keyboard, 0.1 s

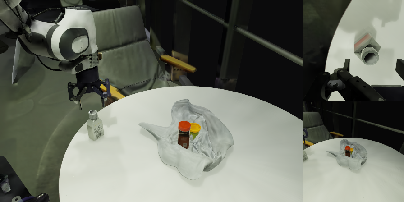R -217 507 767, -1 100 0, 97 1 23, 73. Camera 648, 0 53 85, 100 0 0

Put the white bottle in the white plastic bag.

> f8
